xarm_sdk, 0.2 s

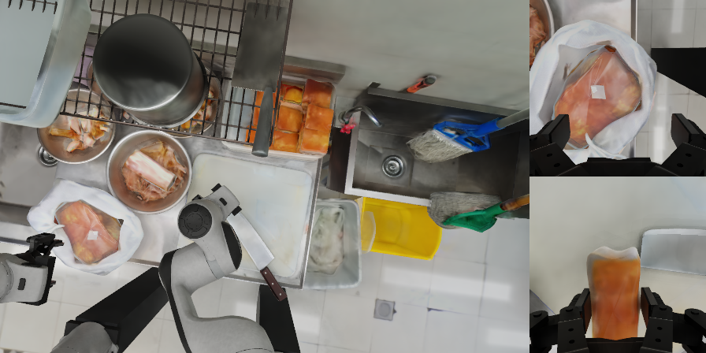R 483 -36 121, -2 2 -100, -63 -77 -1, 42. L 323 297 309, -4 -1 -100, -100 0 4, 85. Camera 562 -169 1118, 6 0 -100, 16 -99 1
right.set_servo_cartesian([483.0, -35.7, 121.1, -179.5, 1.7, -39.4])
right.set_gripper_position(416)
left.set_servo_cartesian([323.3, 296.9, 309.0, 177.7, -0.8, -89.7])
left.set_gripper_position(849)

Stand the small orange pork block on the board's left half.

right.set_servo_cartesian([445.5, -2.4, 125.4, -179.8, 0.2, -17.9])
right.set_gripper_position(418)
